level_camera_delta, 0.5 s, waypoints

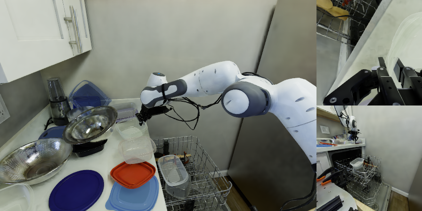R -91 507 835, -28 95 15, -75 -12 -65, 19. Camera 551, 1 42 91, 100 -2 0

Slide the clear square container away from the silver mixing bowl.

R517501496501512501482
